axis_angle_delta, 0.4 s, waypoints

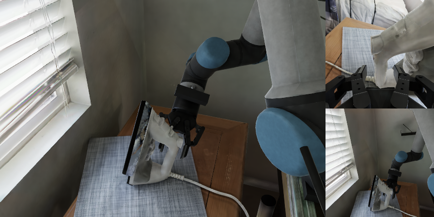R 375 -52 87, 6 85 -53, 96 9 26, 50. Camera 245 485 621, 23 -78 -58, -96 -28 0

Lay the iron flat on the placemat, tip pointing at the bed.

position: 0.2 2.4 -1.4; rotation: 0.52 0.22 0.83 0.1; gripper: 5.0
